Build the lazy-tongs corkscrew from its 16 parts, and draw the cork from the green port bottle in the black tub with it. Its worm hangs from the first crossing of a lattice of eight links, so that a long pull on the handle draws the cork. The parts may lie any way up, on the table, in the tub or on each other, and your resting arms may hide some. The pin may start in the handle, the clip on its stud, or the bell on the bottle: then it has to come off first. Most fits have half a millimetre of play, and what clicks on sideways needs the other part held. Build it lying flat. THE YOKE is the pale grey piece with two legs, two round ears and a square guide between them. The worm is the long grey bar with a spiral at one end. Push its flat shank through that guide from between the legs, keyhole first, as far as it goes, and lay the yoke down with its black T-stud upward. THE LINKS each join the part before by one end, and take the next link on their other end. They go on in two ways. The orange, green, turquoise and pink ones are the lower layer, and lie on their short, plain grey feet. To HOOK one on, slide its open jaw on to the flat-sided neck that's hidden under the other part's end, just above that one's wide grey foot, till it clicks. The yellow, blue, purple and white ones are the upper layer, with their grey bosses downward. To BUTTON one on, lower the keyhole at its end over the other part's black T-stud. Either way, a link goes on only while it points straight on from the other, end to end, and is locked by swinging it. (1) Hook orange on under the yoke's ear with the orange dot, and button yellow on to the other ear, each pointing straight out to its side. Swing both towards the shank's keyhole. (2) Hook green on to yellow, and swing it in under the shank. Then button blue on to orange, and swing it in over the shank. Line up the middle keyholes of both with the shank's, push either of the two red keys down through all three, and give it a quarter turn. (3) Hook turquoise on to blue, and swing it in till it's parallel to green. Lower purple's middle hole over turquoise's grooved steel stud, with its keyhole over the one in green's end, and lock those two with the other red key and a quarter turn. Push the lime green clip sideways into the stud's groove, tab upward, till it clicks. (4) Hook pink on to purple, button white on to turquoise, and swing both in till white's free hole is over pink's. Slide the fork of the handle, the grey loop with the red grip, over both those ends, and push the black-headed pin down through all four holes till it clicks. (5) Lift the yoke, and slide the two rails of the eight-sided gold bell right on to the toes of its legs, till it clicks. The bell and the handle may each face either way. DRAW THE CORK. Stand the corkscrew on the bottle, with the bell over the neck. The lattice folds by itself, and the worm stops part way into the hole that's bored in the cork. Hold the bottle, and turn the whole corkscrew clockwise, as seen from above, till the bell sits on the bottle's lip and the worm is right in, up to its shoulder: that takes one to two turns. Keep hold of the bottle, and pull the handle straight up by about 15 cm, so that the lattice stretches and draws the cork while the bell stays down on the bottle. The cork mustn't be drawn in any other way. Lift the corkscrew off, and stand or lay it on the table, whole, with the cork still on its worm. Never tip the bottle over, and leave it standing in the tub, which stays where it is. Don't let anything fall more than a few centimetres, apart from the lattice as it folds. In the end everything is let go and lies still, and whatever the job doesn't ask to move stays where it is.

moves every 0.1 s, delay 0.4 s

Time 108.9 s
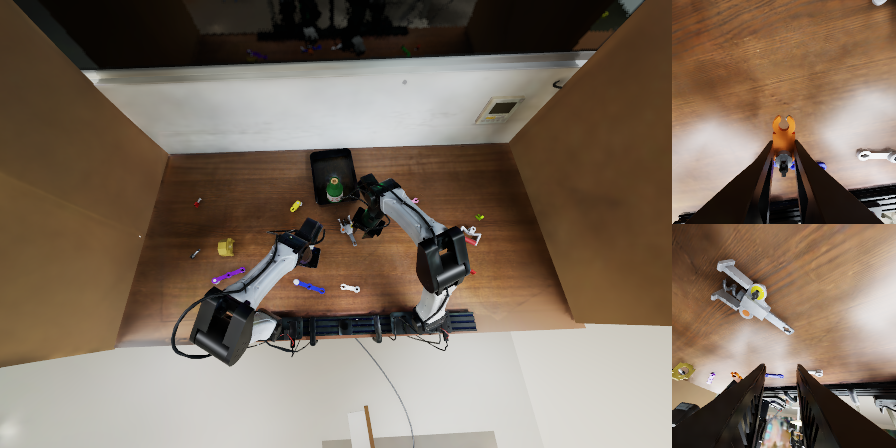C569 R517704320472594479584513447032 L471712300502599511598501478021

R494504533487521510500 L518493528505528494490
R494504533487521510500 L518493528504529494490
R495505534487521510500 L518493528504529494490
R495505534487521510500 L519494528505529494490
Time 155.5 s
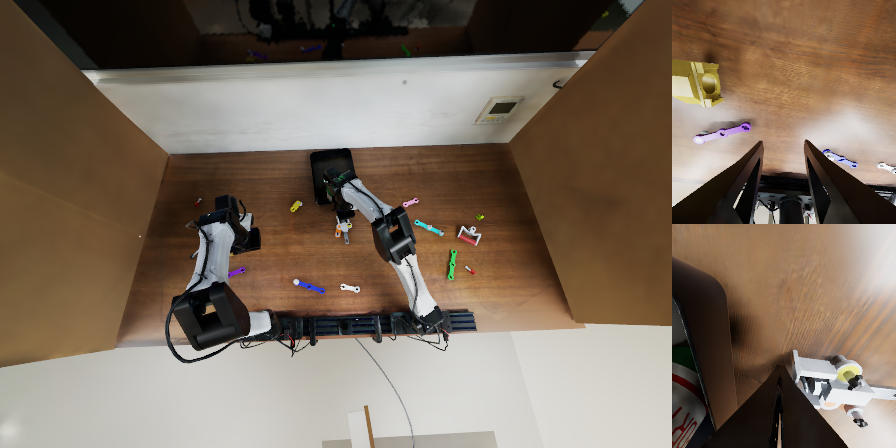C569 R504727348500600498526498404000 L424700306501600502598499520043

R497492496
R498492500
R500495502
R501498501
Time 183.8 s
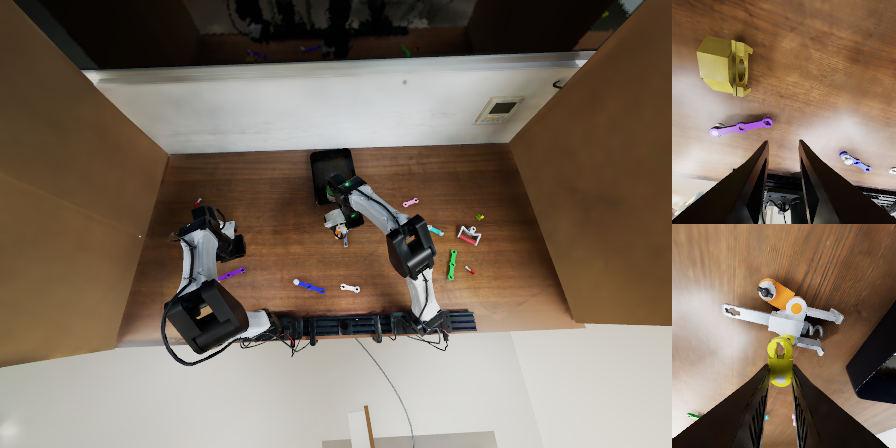C569 R514714333509600500475502597022 L412702301502600501596498529032

R498495499502505505490
R498497499502504504490
R499497499502503503490
R498497500502503503490
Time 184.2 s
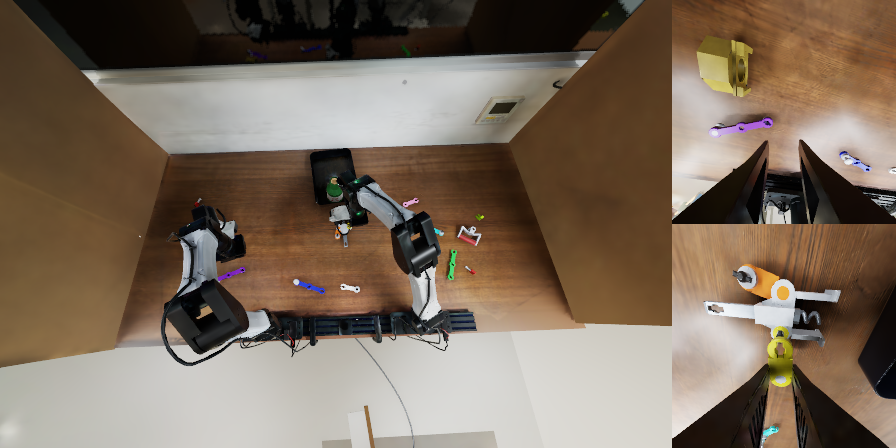C569 R517717335504600498487503599022 L412702301502600501596498529032

R499498499501503503490
R499496499501503503490
R499496499501503503490
R499496499501503502490
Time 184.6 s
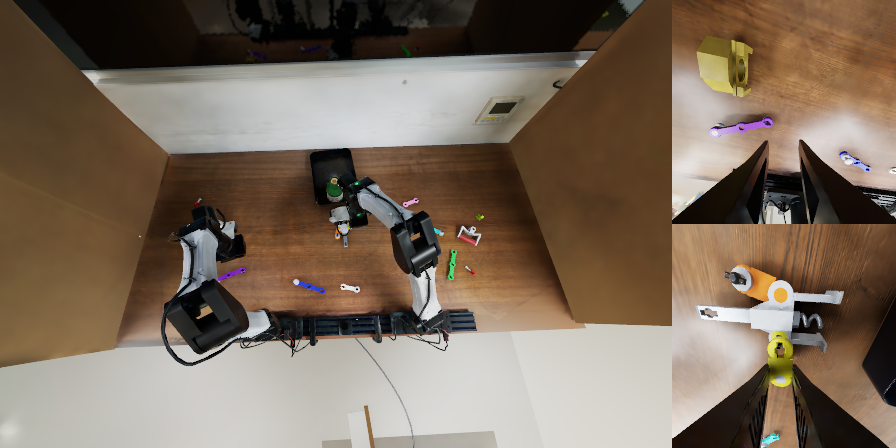C569 R517719335503600498488502599022 L412702301502600501596498529032

R499496498501503502490
R500496498501503502490
R500496498501503502490
R500496498
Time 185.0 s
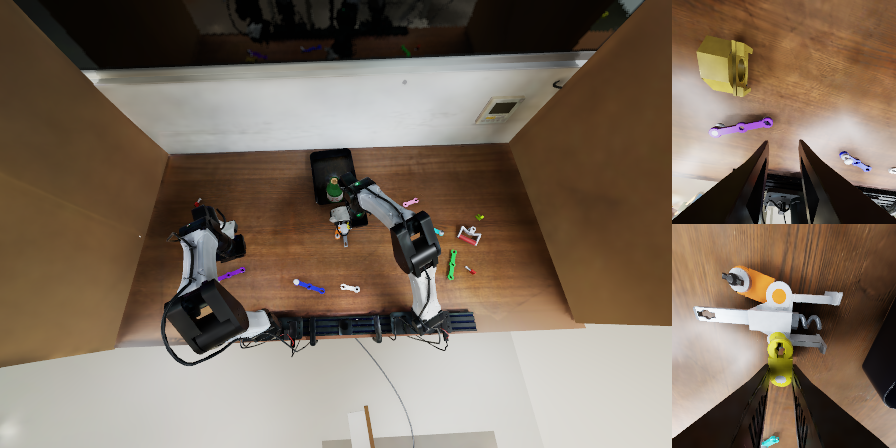C569 R516720335502600499489502599022 L412702301502600501596498529032

R500496499
R499496499
R499496500
R499496500
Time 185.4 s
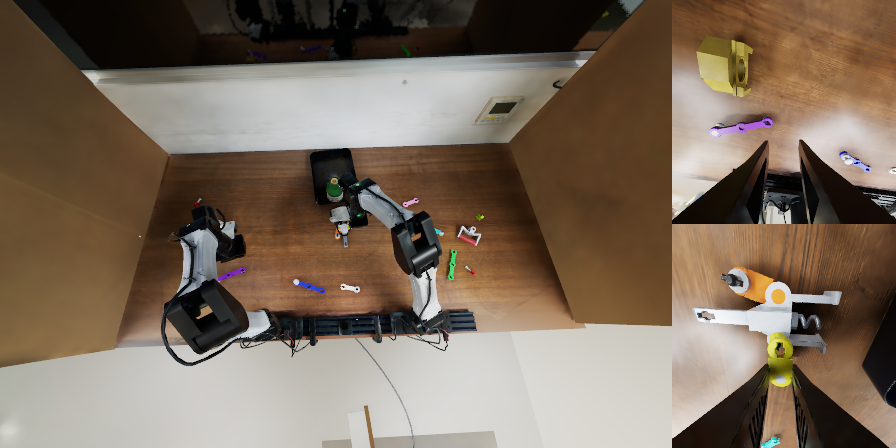C569 R516720335501600499490501600022 L412702301502600501596498529032

R499496500
R500496501
R500496501
R500496501
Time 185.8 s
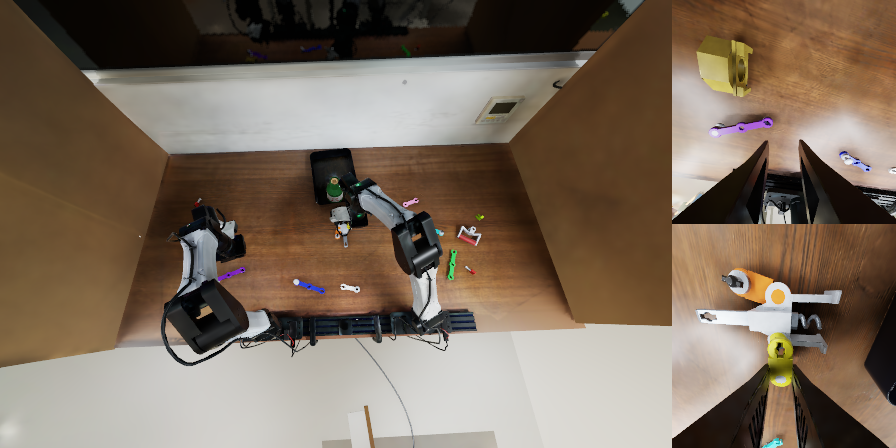C569 R516720335500600499492501600022 L412702301502600501596498529032

R500497501
R500498501
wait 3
R500499500499500500490
R500498499498500499490
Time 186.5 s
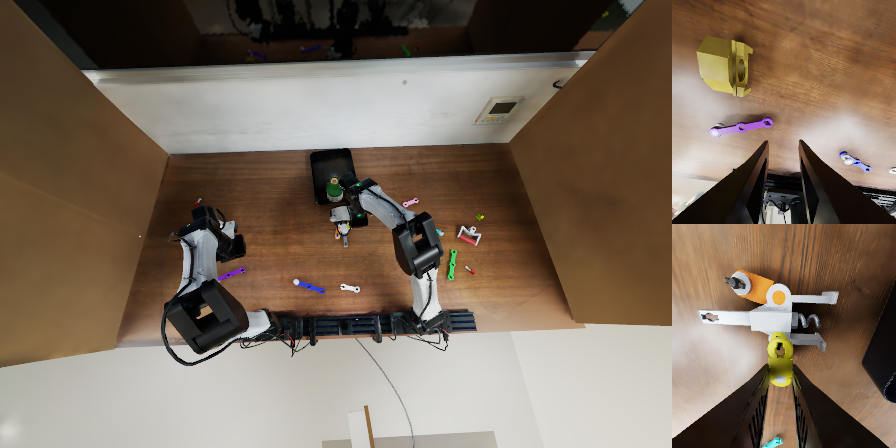C569 R516719335500600499492501600022 L412702301502600501596498529032

R500497500497500499490
R499497502497501500490
R497498506
R497501505
R497503503
R497504504
R497504504
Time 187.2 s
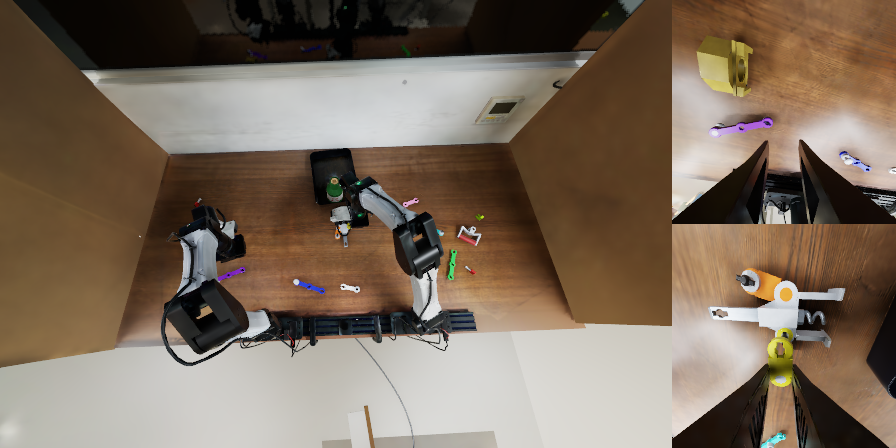C569 R517717333501600497492503600022 L412702301502600501596498529032

R498505502
R499507500
R500507499
R500504499
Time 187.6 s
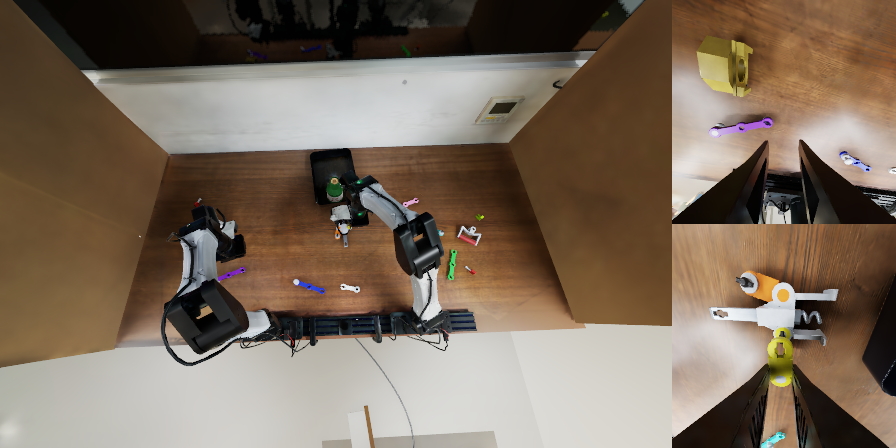C569 R517716334500600497492503600022 L412702301502600501596498529032

hold
hold
hold
R500500499
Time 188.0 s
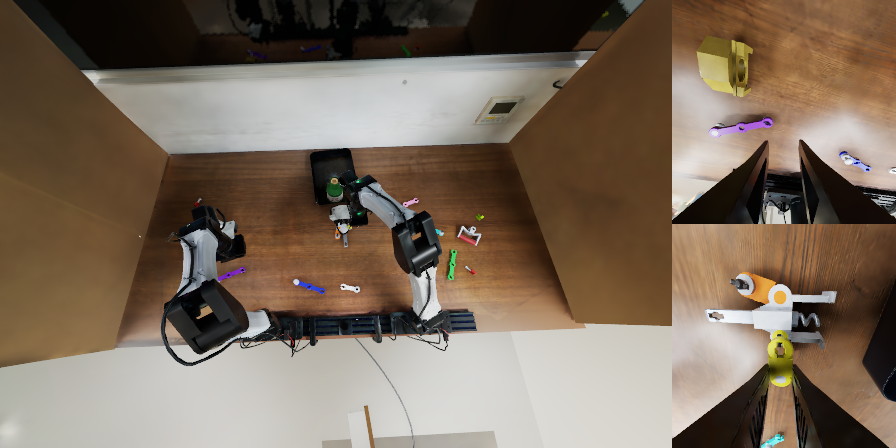C569 R516718334500600496492504600022 L412702301502600501596498529032

R500500498499500499490
R500501498
hold
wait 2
R500502500
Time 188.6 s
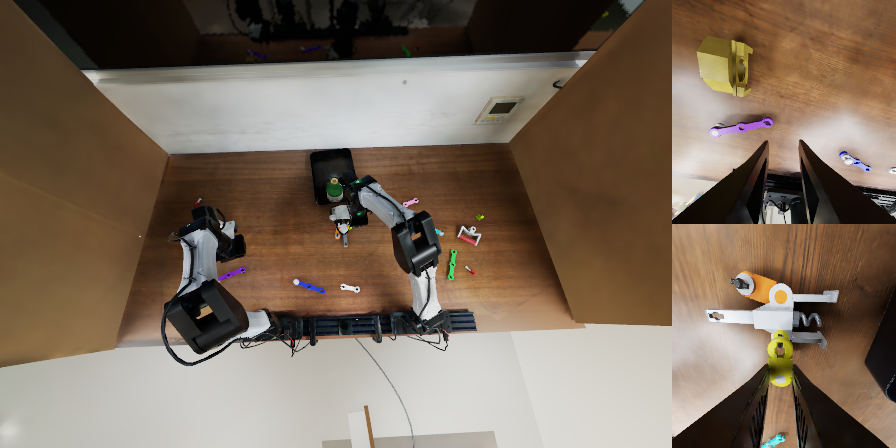C569 R517718334500600495493505600022 L412702301502600501596498529031

R500503500
R500504500
R500505501
R500505500499499500490
R500505500
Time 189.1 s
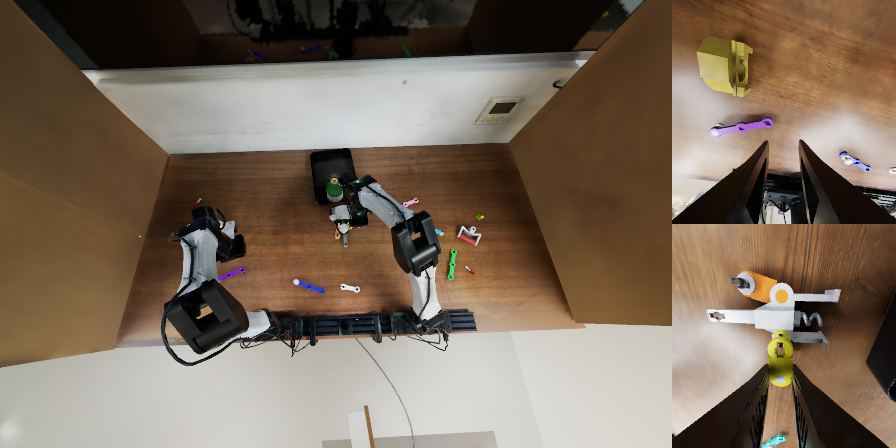C569 R517718334501600495493505600022 L412702301502600501596498529031

R499505501
R498504501
R499502501
hold
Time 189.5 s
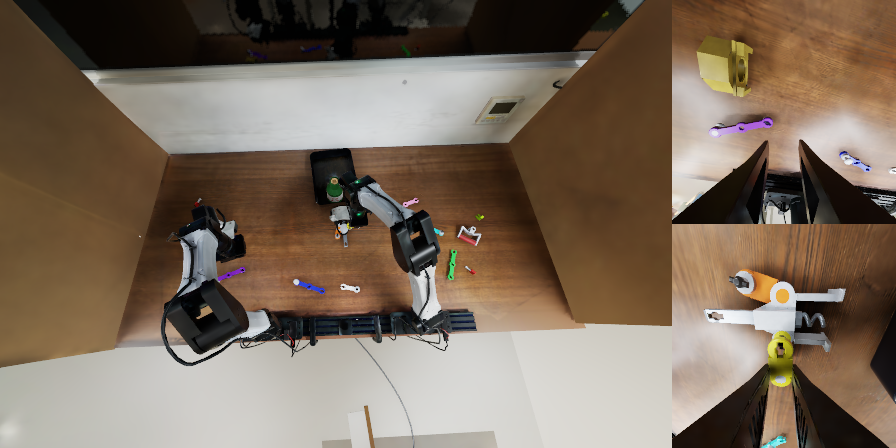C569 R517719334501600494493506600022 L412702301502600501596498529031

hold
R499502500
R499502500
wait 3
R501502499
R501502498
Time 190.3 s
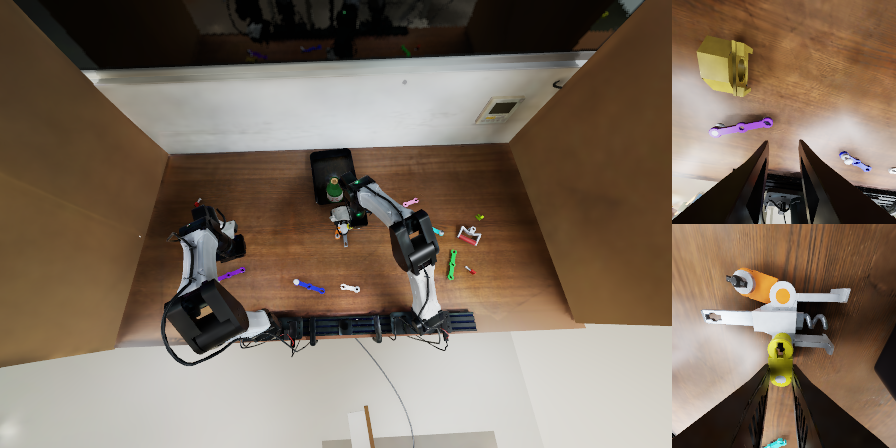C569 R517720334501600493493507600022 L412702301502600501596498529031

R501501498
R501501498
R501501498
R501501499
hold
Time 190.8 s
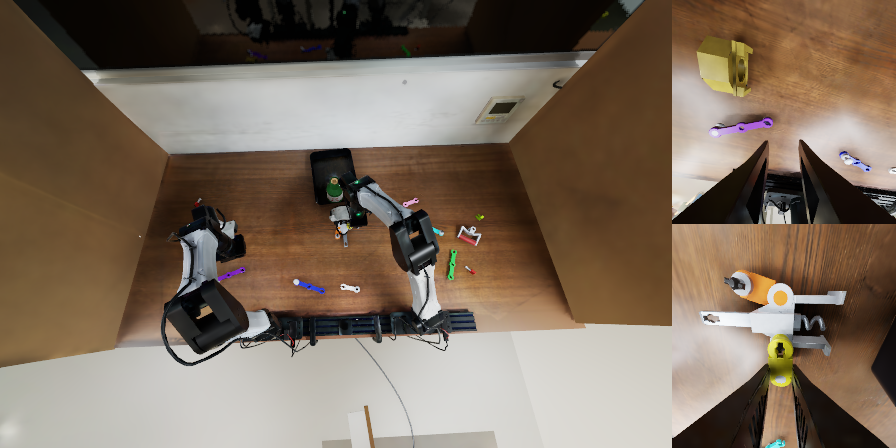C569 R516720334501600494493506600022 L412702301502600501596498529031

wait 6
R501501500
hold
hold
hold
hold
hold
R500500501500497499490
R500499502500493499490
R499498502501497499490
R500496503502502500490
R500494503502506500490
R500494502502509500490
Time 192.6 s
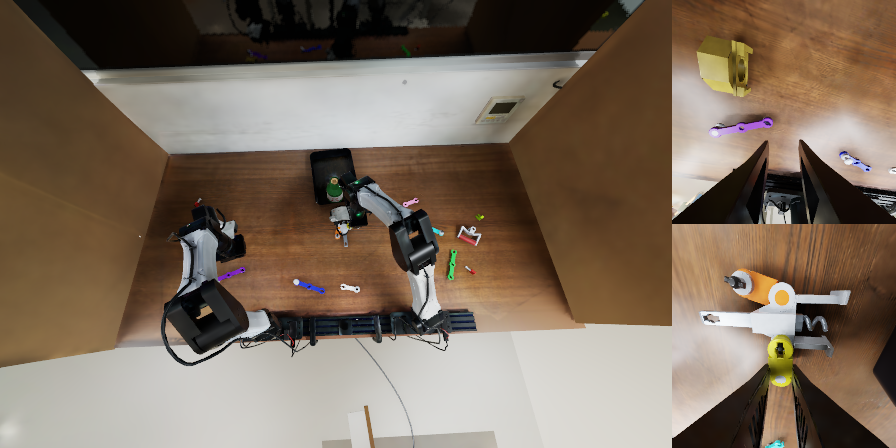C569 R516721334501600493491507599022 L412702301502600501596498529031

R500494503502505500490
R500494503502501500490
R499495504
R499496504
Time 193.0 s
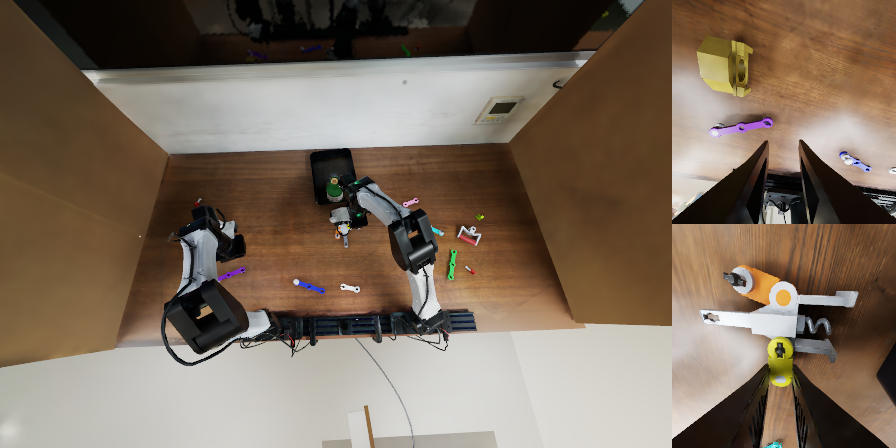C569 R517722334501600492490508599022 L412702301502600501596498529031

R499496504
R500496504
R500496503
R500496503
R500496503
R500496503
R500496503
R500496503
R500496503
R500496503
R499496502
R499496502
R499496502
R499498502501496500490
R499499502502493500490
R499499502502497500490
R499499500501501500490
R499499499501506501490
